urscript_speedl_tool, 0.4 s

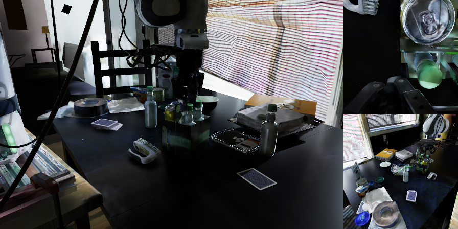R 49 227 730, 0 100 0, 60 0 80, 45. Camera 391, 0 33 94, 100 0 0

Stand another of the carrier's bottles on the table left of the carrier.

speedl(in_tool([0.001, -0.001, 0.003, 0.00, 0.00, -0.01]), a=5)
rq_move(124)
